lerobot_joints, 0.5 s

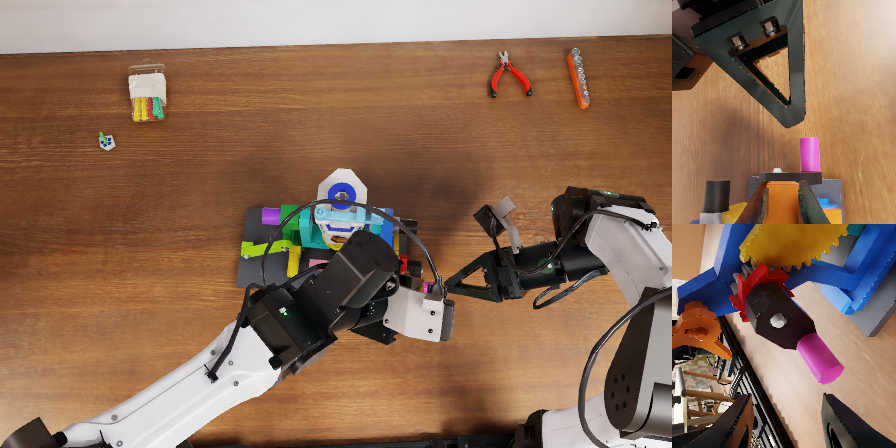R joints -11 97 56 -74 -58 -46, 235 -151 136, -5 87 -48, 31 -45 -84, 35. L joints -52 78 55 -18 11 52, 219 -82 189, 29 -69 -66, -86 11 -50, 13. Camera 33 35 906, 36 -2 -93, -4 -100 1
{"right_j1.pos": -11.1, "right_j2.pos": 96.7, "right_j3.pos": 56.1, "right_j4.pos": -74.0, "right_j5.pos": -57.5, "right_j6.pos": -45.8, "right_grip.pos": 37, "left_j1.pos": -52.5, "left_j2.pos": 78.4, "left_j3.pos": 54.6, "left_j4.pos": -17.5, "left_j5.pos": 10.8, "left_j6.pos": 52.0, "left_grip.pos": 14}

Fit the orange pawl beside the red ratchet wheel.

{"right_j1.pos": -11.1, "right_j2.pos": 96.7, "right_j3.pos": 56.1, "right_j4.pos": -74.0, "right_j5.pos": -57.5, "right_j6.pos": -45.8, "right_grip.pos": 38, "left_j1.pos": -52.0, "left_j2.pos": 77.9, "left_j3.pos": 53.7, "left_j4.pos": -17.8, "left_j5.pos": 9.8, "left_j6.pos": 52.2, "left_grip.pos": 0}
